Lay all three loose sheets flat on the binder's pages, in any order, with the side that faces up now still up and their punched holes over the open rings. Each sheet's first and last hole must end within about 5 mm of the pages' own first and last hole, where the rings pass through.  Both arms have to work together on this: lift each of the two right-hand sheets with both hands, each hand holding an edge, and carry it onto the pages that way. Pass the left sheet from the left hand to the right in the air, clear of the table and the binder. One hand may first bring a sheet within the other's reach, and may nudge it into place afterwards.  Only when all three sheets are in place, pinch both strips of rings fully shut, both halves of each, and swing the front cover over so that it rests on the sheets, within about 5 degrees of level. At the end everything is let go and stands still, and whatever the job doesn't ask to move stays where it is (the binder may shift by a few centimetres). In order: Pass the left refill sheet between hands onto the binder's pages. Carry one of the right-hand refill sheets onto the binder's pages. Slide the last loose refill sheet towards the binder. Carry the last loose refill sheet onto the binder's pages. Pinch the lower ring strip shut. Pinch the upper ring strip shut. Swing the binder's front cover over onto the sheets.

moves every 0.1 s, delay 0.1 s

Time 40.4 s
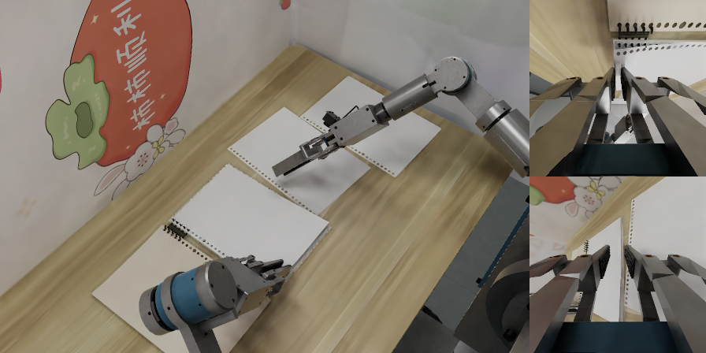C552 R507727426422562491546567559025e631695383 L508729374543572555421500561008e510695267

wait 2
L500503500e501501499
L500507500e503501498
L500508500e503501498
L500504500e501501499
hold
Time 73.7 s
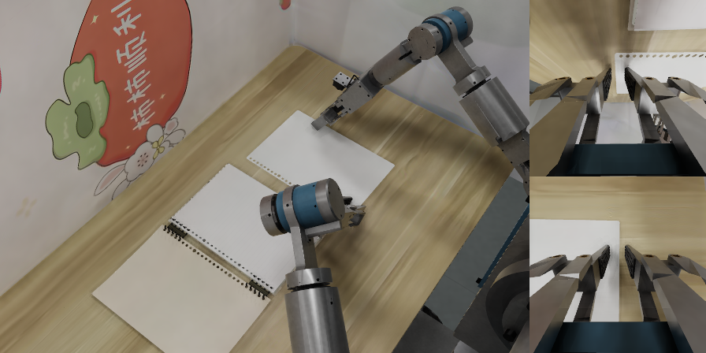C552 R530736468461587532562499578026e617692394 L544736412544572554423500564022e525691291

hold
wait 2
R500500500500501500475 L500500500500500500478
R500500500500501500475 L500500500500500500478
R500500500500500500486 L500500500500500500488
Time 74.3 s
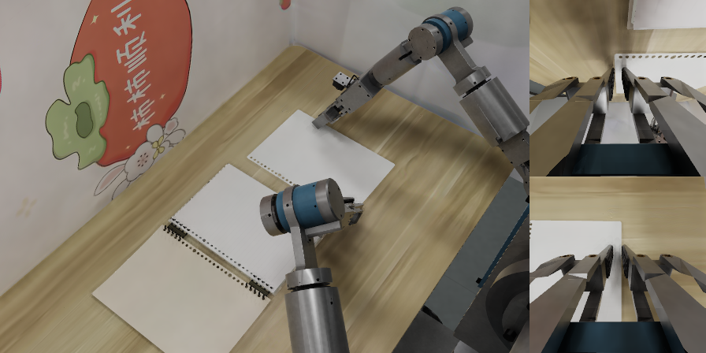C552 R530736468461586532562499578012e617692394 L544735412544572554423499564010e525691291

R500500500500500500493 L500500500500500500493
R500500500500500500493 L500500500500500500493
R500500500500500500493 L500500500500500500493
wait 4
R499487499 L498487498
R498474499 L497474497
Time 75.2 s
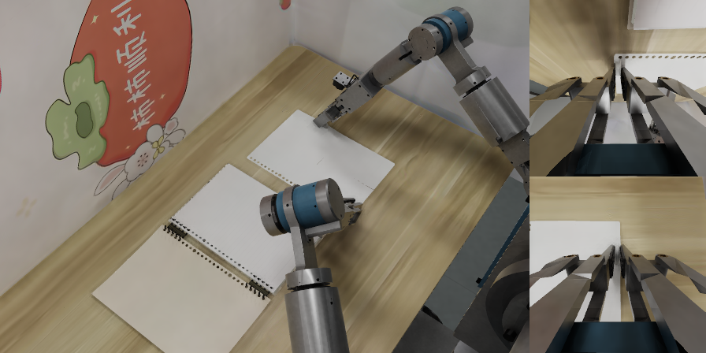C552 R530736468461587532563499578009e617692394 L544735411544572554423500564008e524691291

R485466488e486496515 L486468486e471499494
R473464475e482493515 L476466475e458500485
R469463472500499500493 L470466469
R470463473 L470465470
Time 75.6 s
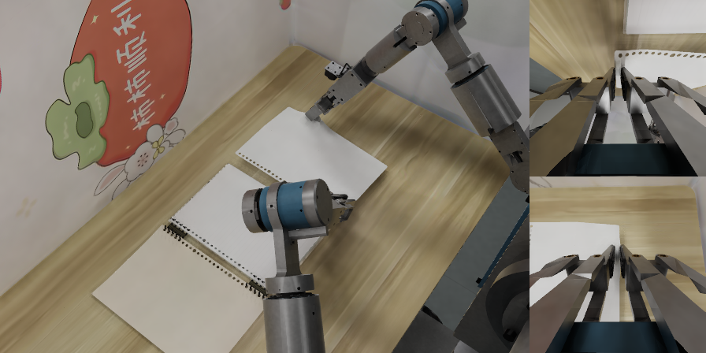C552 R523723461462587531563500578009e610689398 L537722404545572554423500563008e515691288

R469463471500499501493e474485510 L471466470500499500493e468495487
R468463470e475484515 L471466470e467494487
R482479484 L483481482
R494492496 L496495496
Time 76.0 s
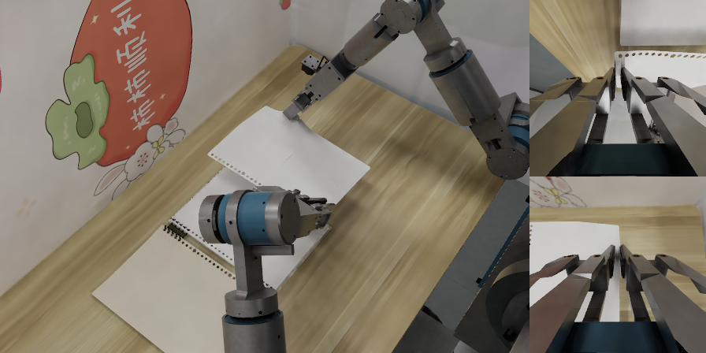C552 R511708449460587530562501579009e600683401 L526708392544571555422500563008e504689283

hold
hold
hold
R497503497500499500493 L497502496
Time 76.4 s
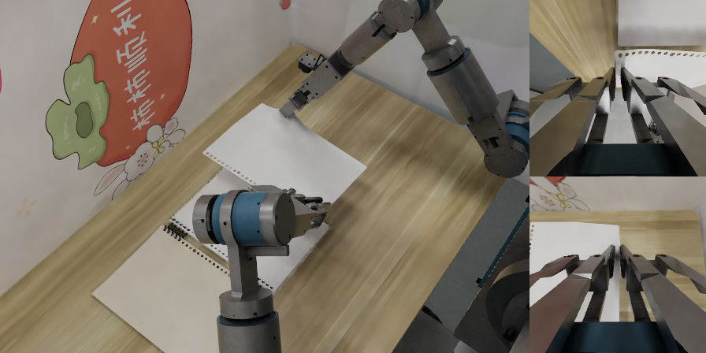C552 R510707449460586531562500579009e599683401 L525707392544571555422500562008e503689283

R493505493 L493505492
R490505490e502502511 L491506491
R490505490e502502516 L491506491
R492506493 L491506491500499500493
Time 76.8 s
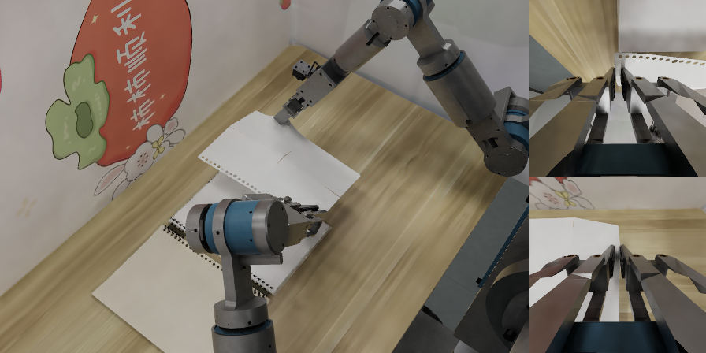C552 R507709445460587530561501579009e599683402 L523709389544572554422500563008e502690280

R491506492 L491506490
R491506491 L492506491
R493504493e501500514 L494505493
R494505493e502501518 L494506493
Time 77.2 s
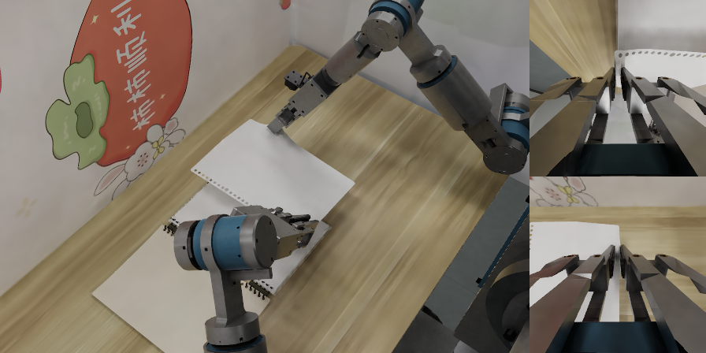C552 R504712442460587530561501579009e599683403 L519712385543572555422500562008e502691276

R493507495 L493508493
R492509493 L492509492
R492509492501499500493 L492509492
R492508492e500500509 L493509492
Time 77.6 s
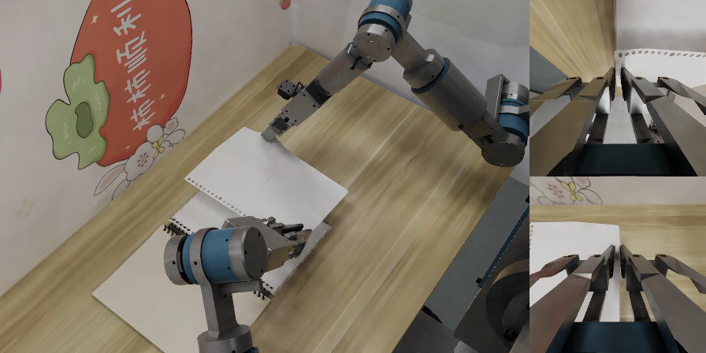C552 R501715439460587530561500579009e599683407 L516714382543571555422500562008e501691272

R492508492e499499512 L493509492
R493508494 L493508493
R494506495 L494506494
R495506495 L495507495
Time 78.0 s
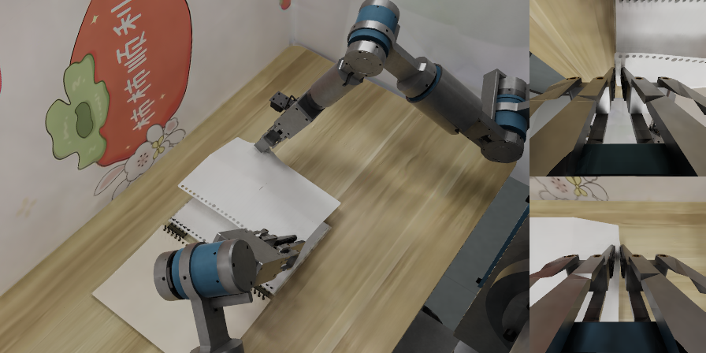C552 R498719436460586530560500580009e599683409 L513718379543571555422500562008e501692269

R495507495e500499509 L496508495
R496507496e500499512 L496507496
R496506498 L496506497
R497505497 L497506497500499500493
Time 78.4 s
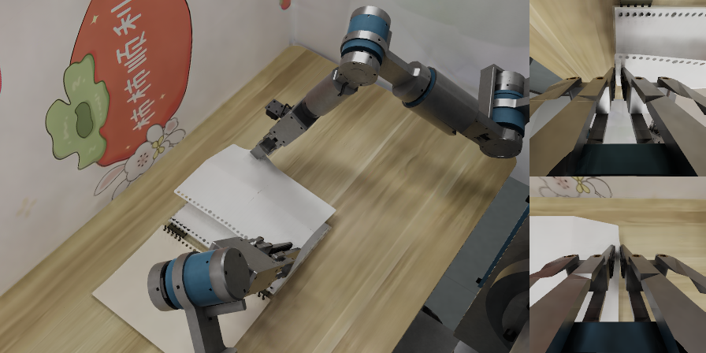C552 R496721434460586531560500580009e599683410 L512721377543572555422500562008e501693266

R497505497 L497506496
R497505497e500499508 L497505497
R497504498e500498510 L498504497
R498503499 L498504498
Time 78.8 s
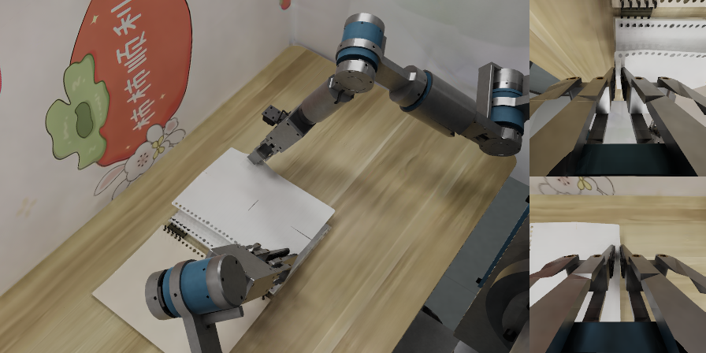C552 R495723432460586531560500580009e598682411 L511723376543572555421500561008e502693264

R498503498 L498504498
R498503498 L498503498
R498503498 L498503498
R498502499e500498509 L499503499
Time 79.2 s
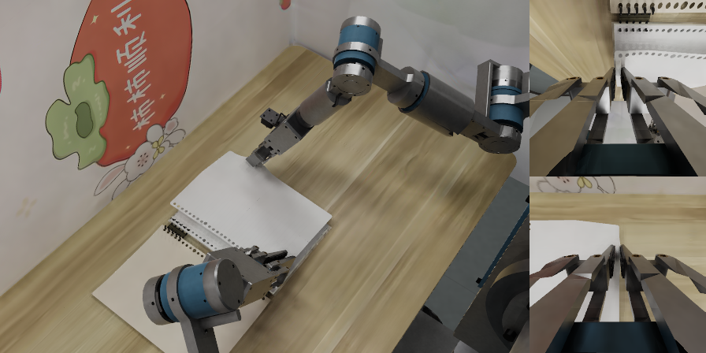C552 R494725432460586531560500580009e598682413 L510724375543571555421500561008e502693263

R499502499e499498511 L499502499
R499502500 L499502499
R499502500 L499502499
R499502500 L499502499
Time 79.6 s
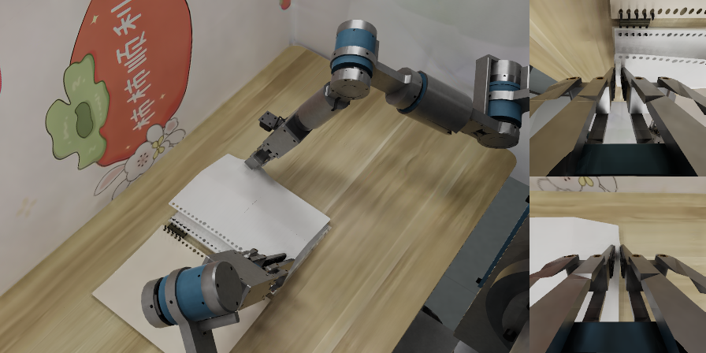C552 R493726431460586531560500580009e598682415 L509725375543572555421500561008e502693263

R499502499 L499502499
R499501499e499498507 L499502498
R498501499e499498509 L499502499
R498501500 L499502499
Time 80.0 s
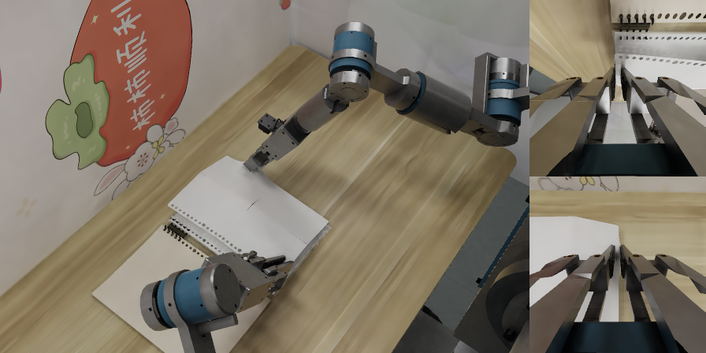C552 R493726430460586531560500580009e598681415 L509726374543572555421500561008e502693262

R499502499 L499502499
R499502499 L499502499
R499502499 L498502499
L499501499
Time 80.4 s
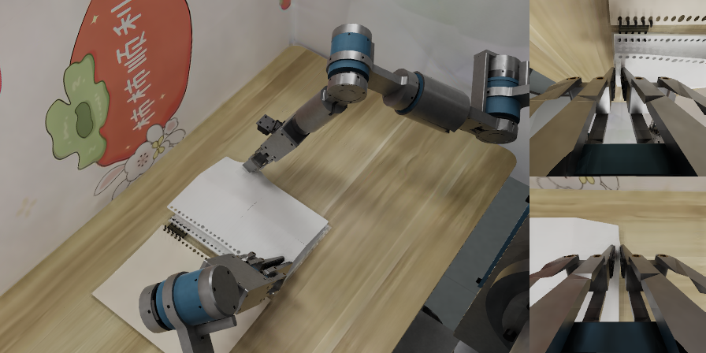C552 R492727430460586531560500580009e598681416 L508727374543571555421500561008e502694261

Re500498507
Re500498507
hold
hold
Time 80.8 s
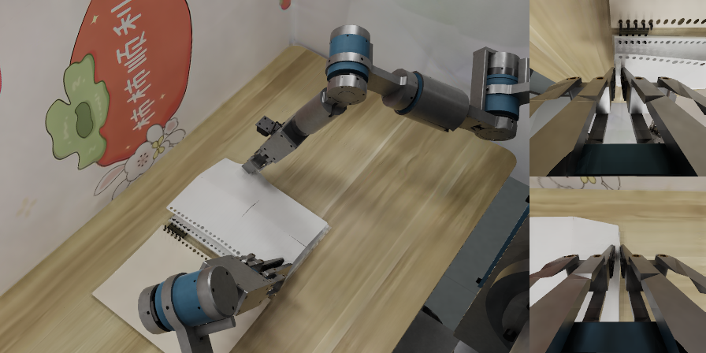C552 R492727430460586531560500580009e597681417 L508727374543572555421500561008e502694261

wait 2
R500501500 L500502500
R500502500 L500503499
R500502499 L500503499
R501502499 L500503499
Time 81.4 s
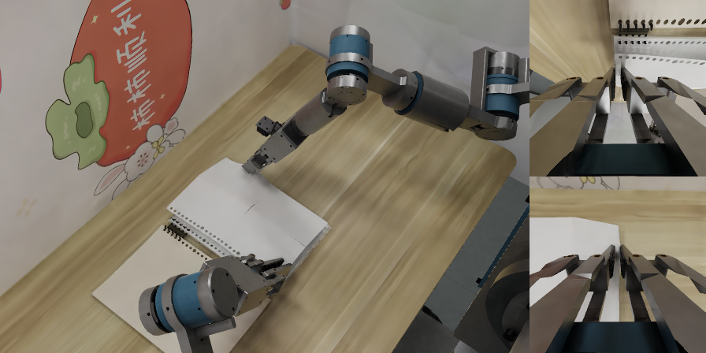C552 R492727430460586531560500580009e598681418 L508727374543571555421500561008e502694261

R501502500499499500493 L501503499
R500502499e501499507 L500502499
R500502500e500498507 L500502500
R500502500 L500502500
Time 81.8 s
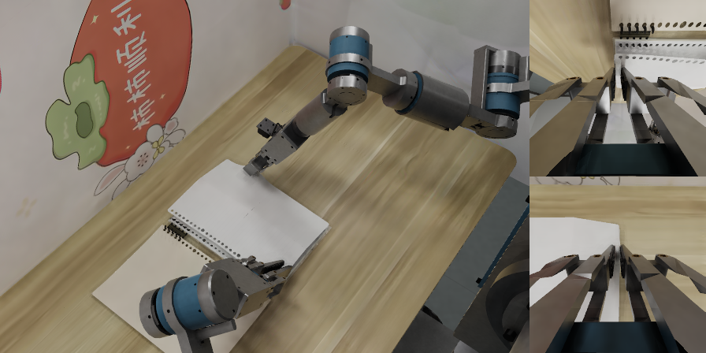C552 R493729429460587530560500580009e598681419 L508729373543571555421500561008e503694260

R500502500 L500503499
R501502499 L500503499
L500502499
R500502500 L501502499
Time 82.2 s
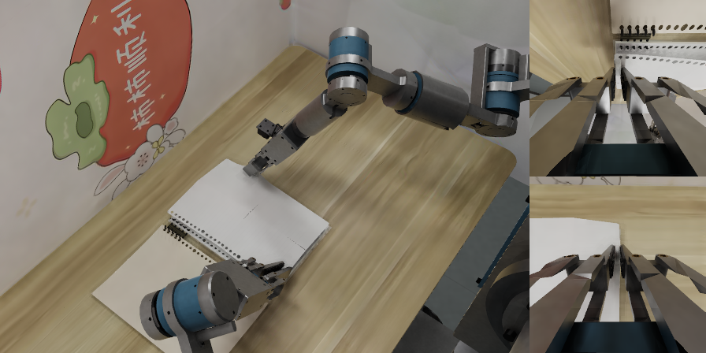C552 R493729429460587529560500580009e598681419 L508729373543571555421500561008e503694260

R500502500 L500503499
hold
Re499498506
Re499498506
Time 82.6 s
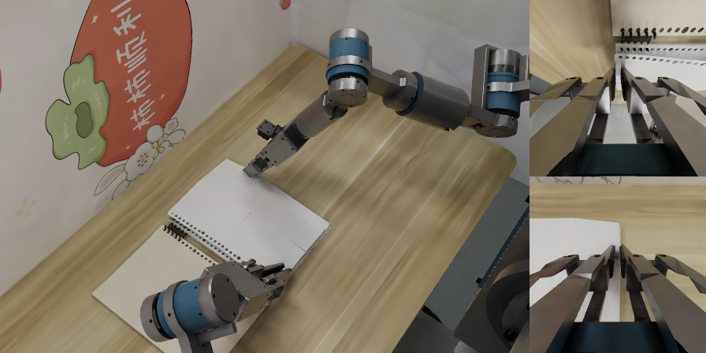C552 R493730429460587529560501580009e598681419 L509730373543571555421500561008e503694259

hold
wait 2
R501502499 L501500500
R501502499
R501502500
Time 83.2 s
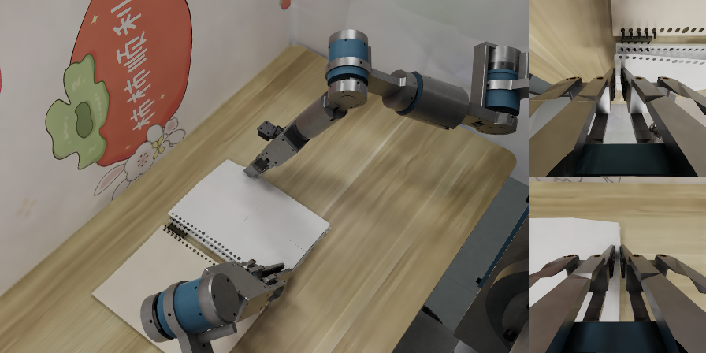C552 R493730429460587529560500580009e599681420 L509730373543571555421500561008e503694259

R501502500
hold
hold
hold
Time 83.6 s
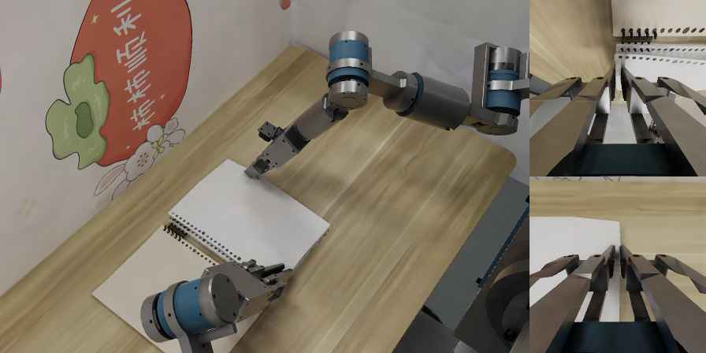C552 R493731429460587530560500580009e599681420 L509730373543571555421500561008e503694259

hold
hold
hold
hold
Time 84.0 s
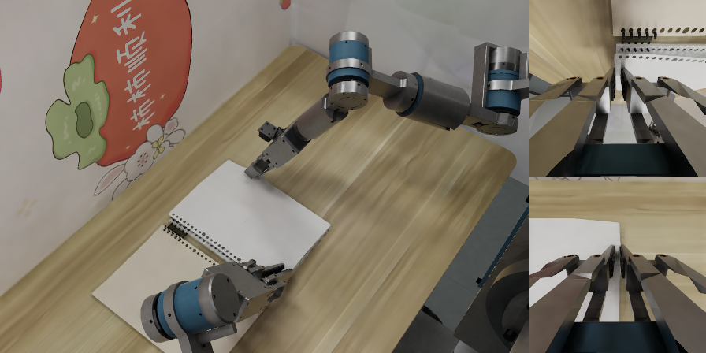C552 R493731429460587530560500580009e599681421 L509730373543571555421500561008e503694259

hold
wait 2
R500501500 L501501499
R500502500 L501502500
R500502500 L500502501
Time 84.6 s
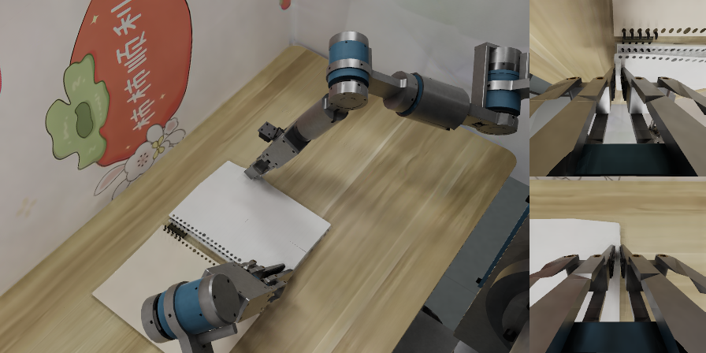C552 R493731429460587529560501580009e599681421 L509731373543571555421500561008e504694259

R500503501 L500502500
R500503501 L500502500
R501503500
L500501500
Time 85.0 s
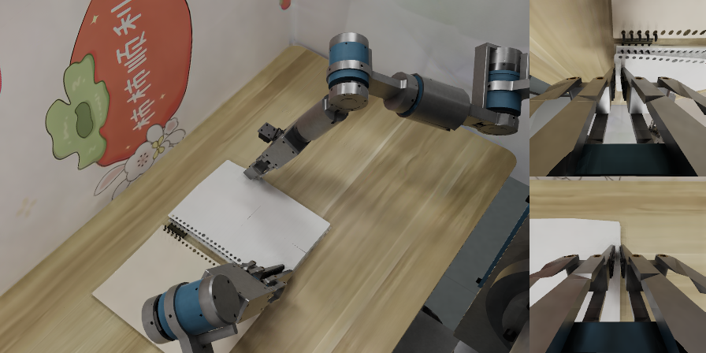C552 R493731429459586529560501580009e599681421 L509731373543571555421500561008e504694259

hold
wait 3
R500500500500500500517 L500500500500500500517
R500500500500500500517 L500500500500500500517
R500500500500500500515 L500500500500500500514
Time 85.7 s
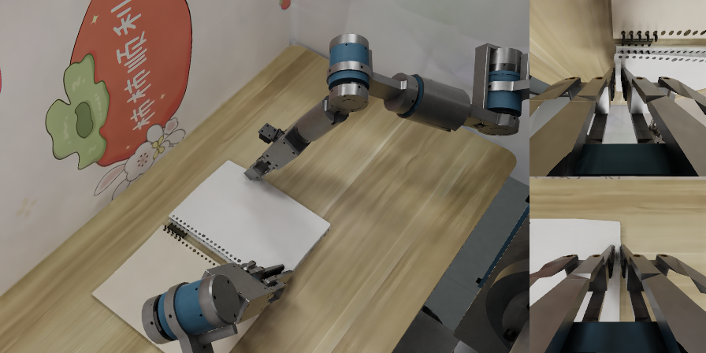C552 R493732429459586529560501580016e600682421 L509732373543571555421500561015e504694259

hold
hold
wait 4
R500492500 L500492500497500503500
R500484500 L500485500494500505500
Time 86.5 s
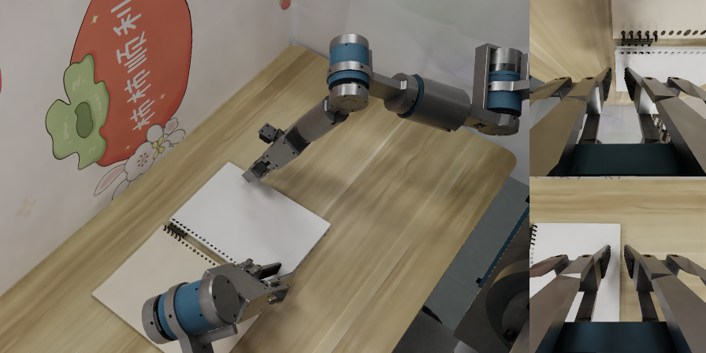C552 R493732429459586530560501580024e599681421 L509732372542573554421501561022e503694260

R504476506 L499476495491501508500
R509470512 L497473488487500511500
R506482509 L497483493493500508500
R501495503 L498494500
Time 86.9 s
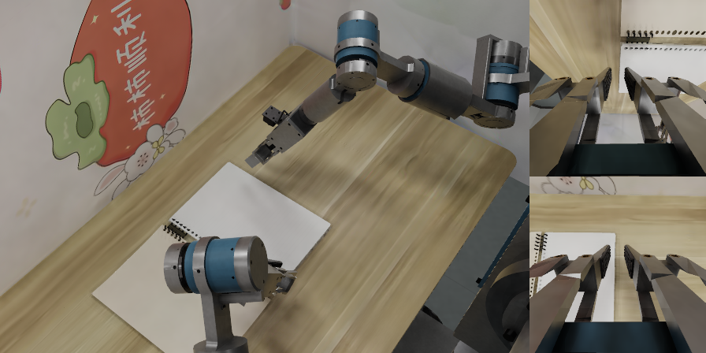C552 R495722432459586530560501580024e598680423 L509723370534583543421501561022e497691269

hold
hold
hold
R495508492499501499500e495498495
R486525476497502497500e485493485
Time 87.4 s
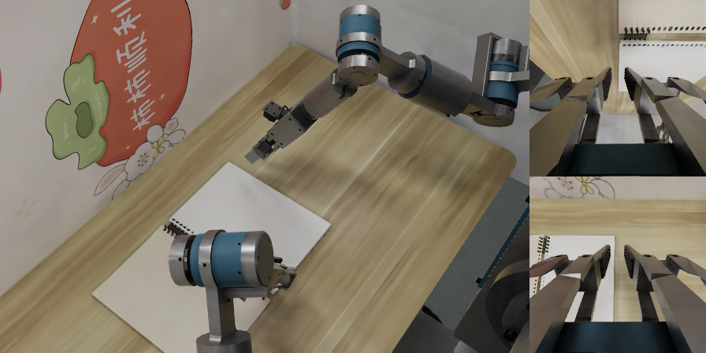C552 R495722432460586530560501580024e597679423 L509722370533584543421500561022e497690270

R480535464497502495500e479490478
R485528470498502496500e482490481
R493511485e492495492
R499502497
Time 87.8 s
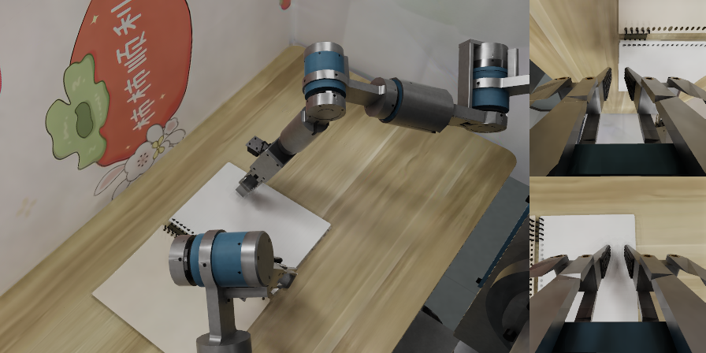C552 R490734421466590528563500578024e592676417 L509722370533584543421500561022e497690270

hold
hold
hold
hold
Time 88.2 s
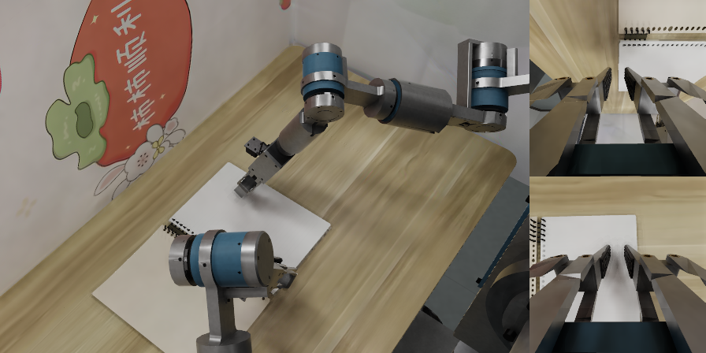C552 R489734421466590528563500578024e591676417 L509722370533584543421500561022e497690270

R500501500 L501500500499500500509
R500502499 L500500500499500500509
R500502499 L500500500500500500506
R500502500
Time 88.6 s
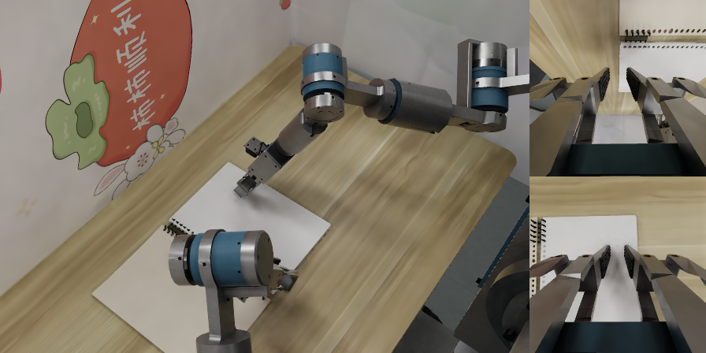C552 R489734421466590528563500578024e591676417 L509722369533584542421500561029e497690270

R500503500 Le508502504
R500503500 Le508503505
R500502500
R500500500
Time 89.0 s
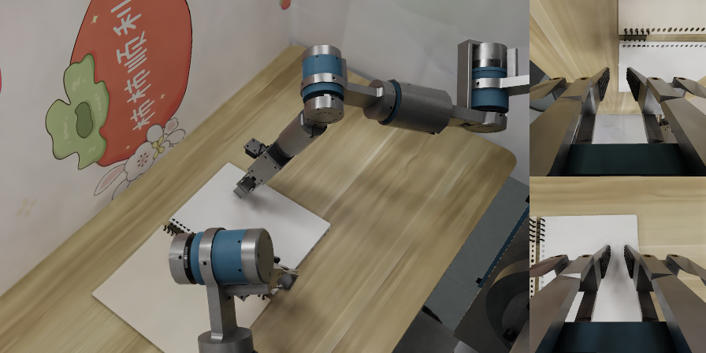C552 R489735421465590528563500578024e591676417 L508722370533584543421500561030e498690271

hold
hold
hold
hold
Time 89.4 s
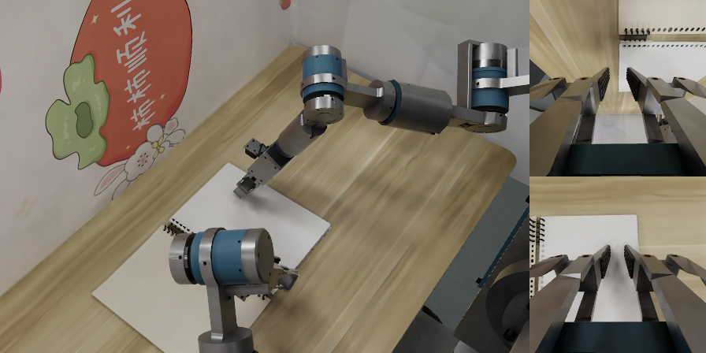C552 R489735421465590528563500578024e591676417 L509722369533584542421500561030e498690271

L500501500500501501500e501500501
L500502500500504503500e501500502
L499504500500507505500e501499505
L499506499501511508500e501499507
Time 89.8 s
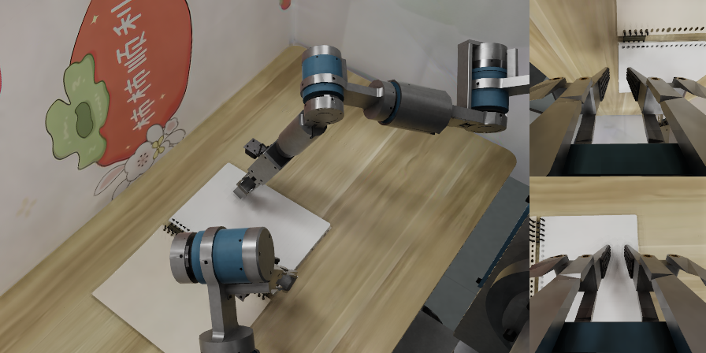C552 R489735421465590528563500578024e591676417 L508723369532585541423498564030e499690272

L499507499501514510500e502499508
L498508499500517512500e502498512
L497508499500520514500e502497514
L496507499500522515500e503497514
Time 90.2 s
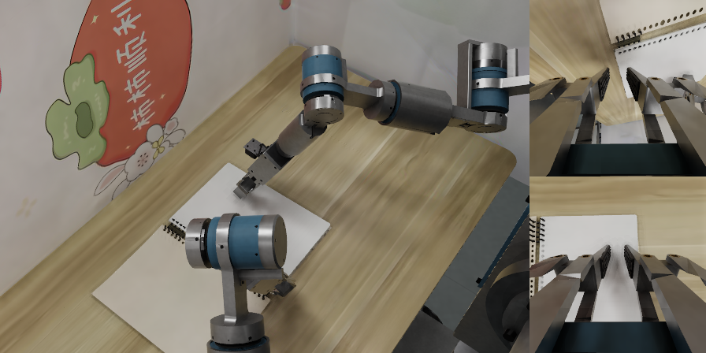C552 R489735421465590528563500578024e591676417 L508726368527590535442486580030e499690276

L495507499500523516500e503497515
L494505499499524516500e503496515
L493504499498525516500e503495517
L492502500498526516500e504495517
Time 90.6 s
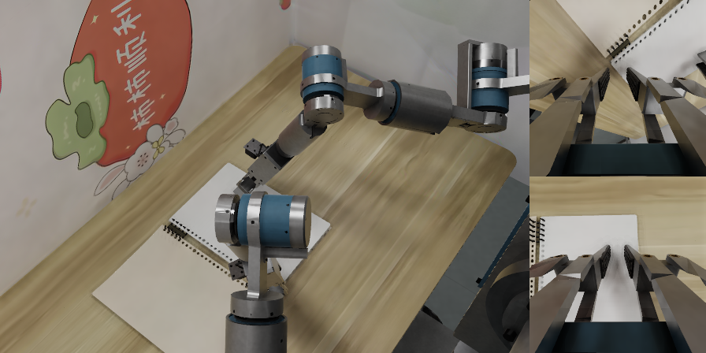C552 R489735421465590528563500578024e591676417 L506729368516595526478477595030e501688282

L491500500497526516500e504495516
L491497500497525516500e504494516
L491495501497524515500e504495515
L491495501496522514500e504494514
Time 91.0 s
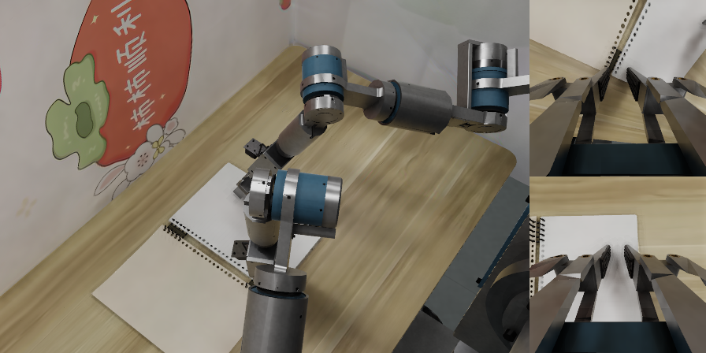C552 R489735421465590528563500578024e591676417 L502729367502598519522481596030e502686289

L491494501496520512500e503494513
L492493501496518511500e503495512
L493493501496515510500e503495510
L494494501497512508500e503496508
